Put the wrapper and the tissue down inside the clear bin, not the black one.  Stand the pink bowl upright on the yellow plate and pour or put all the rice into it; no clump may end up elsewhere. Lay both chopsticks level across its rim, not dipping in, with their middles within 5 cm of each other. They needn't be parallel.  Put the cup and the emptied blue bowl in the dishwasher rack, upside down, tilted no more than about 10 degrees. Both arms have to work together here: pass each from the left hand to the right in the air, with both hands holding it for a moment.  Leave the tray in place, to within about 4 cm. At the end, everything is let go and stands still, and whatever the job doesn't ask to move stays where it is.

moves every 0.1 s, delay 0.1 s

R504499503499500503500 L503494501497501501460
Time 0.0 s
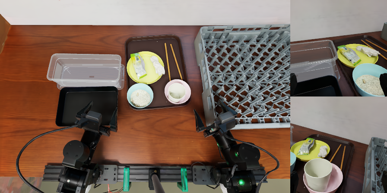C570 R554647295466505594593486535090 L463649296526509596596501473091

R507499505497501507500 L507489502494503503460
R512499509494501513500 L513475504490505505466
R514498511492500518500 L518458505490507505484
R516498513491500523500 L522451509488509507492
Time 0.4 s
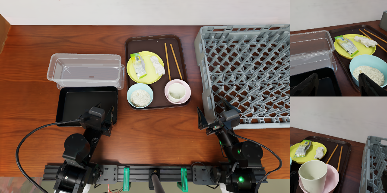C570 R558646297469505595595492531090 L465650296529524593595501470041

R515496513490498526500 L523451511487509508500
R515494513490498528500 L526452515487510508500
R515492514490498528500 L529453517488511508500
R515485515492498528500 L532459521489511508500
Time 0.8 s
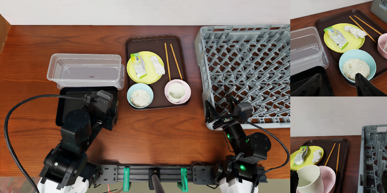C570 R566648302472509596595519526090 L472640299533548581592501461037

R516481516493499527500 L535464524489511507500
R511482511496498520500 L526472518494509504500
R511482511496499519500 L528476519495509504500
R514481513496500519500 L532479519492510505500
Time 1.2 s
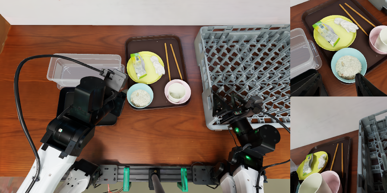C570 R571648306471512595587544521090 L480634306535566567588502453037

R514481513498500516500 L530480519495509503500
R515481513498500517500 L531487520494509504500
R516482514497500518500 L534490519492510505500
R515482514497501516500 L534490521494509504500
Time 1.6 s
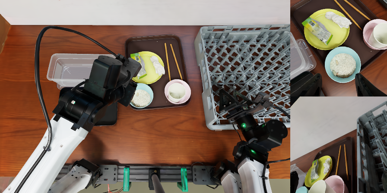C570 R576647309471512595578560516090 L489634312534577554584501446037

R515482514497501516500 L535497519493509504500
R517482514497501517500 L536500518492509504500
R518482514498501516500 L537502519493509503500
R517482514498501516500 L536509516493510504500
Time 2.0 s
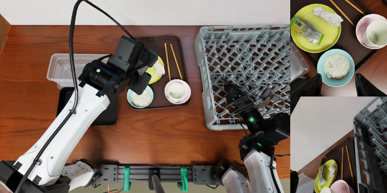C570 R581646313471515595566574509090 L499637318531586541580500440037

R517483514497501516500 L536511514492510504500
R518483514497502516500 L537512513492510504500
R518484514497502516500 L537517512492509504500
R518485514496502517500 L537519511492509504500
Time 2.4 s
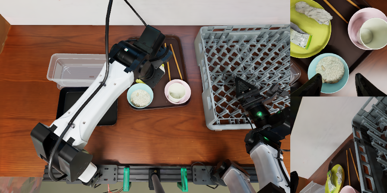C570 R585644317471515595553585503090 L508644322526593526575497434037

R519486515496502517500 L537521510492509504500
R519485515496502517500 L534521509493509504500
R519487514496501516500 L530518507494508503500
R517487512497501514500 L526513506496507501500
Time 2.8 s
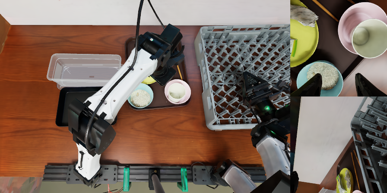C570 R590643320471516594538592496090 L517654324520597512570495429037

R513488510498501511500 L522508505497506500500
R512488509498501510500 L519506504498505499500
R512488509499501509500 L518505504498504499500
R512488509499501507500 L516505502498504499500
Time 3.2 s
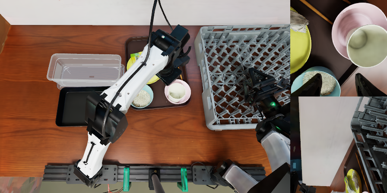C570 R593643323471517594526596491090 L522658325517598506567493426037

R511489508499500506500 L515505502499504499500
R511489507500500505500 L515504502499504499500
R509489506501500503500 L513501501499503499500
R509490506500500504500 L511500502500503498500
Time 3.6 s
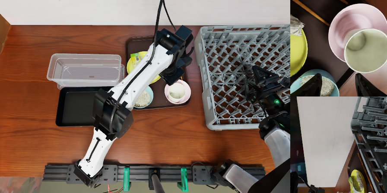C570 R595642324470517594519597488090 L524661326515599503566492425037

R511489508500501505500 L509498501501502497500
R511489508500501505500 L508497501501502497500
R509490506501501503500 L507498499500502498500
R507490505 L507498500500502498500
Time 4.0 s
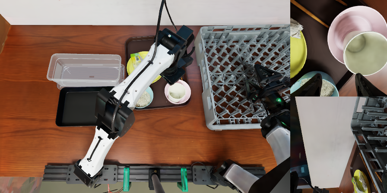C570 R597642325470518594514598486090 L525661326515599503566492425037

R507490504 L506498500
R507490504 L504500500
R507490504 L502501500
R505492503
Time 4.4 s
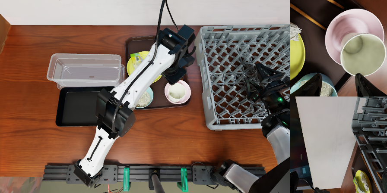C570 R597641325470517594513598486090 L526660326517599503564491424037

R502495502
R501497501
hold
hold
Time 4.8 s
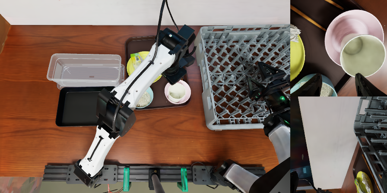C570 R598640326470516594513598487090 L526661326517599503564491424037

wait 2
L502509499
L505518498501501500500
L505529496
L501529493
